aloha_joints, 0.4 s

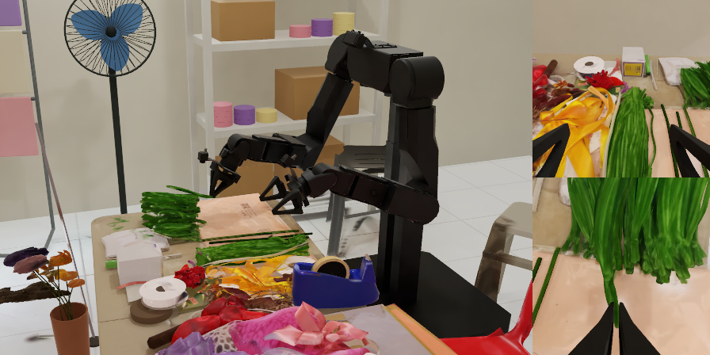R joints -26 2 27 -86 -7 -22 77, 520 -80 105, 53 6 -85, 9 -100 -1, 5. L joints -1 -5 1 113 5 1 -43, 446 225 176, 93 -1 -36, -1 -100 -1, 99. Camera 985 1688 821, -32 -88 -34, -94 34 0
[-0.018, -0.094, 0.012, 1.980, 0.085, 0.011, -0.759, 0.99, -0.450, 0.035, 0.475, -1.497, -0.123, -0.391, 1.340, 0.05]

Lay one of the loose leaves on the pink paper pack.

[-0.020, -0.098, 0.015, 1.977, 0.090, 0.009, -0.751, 0.99, -0.341, 0.084, 0.497, -1.655, -0.089, -0.403, 1.435, 0.00]
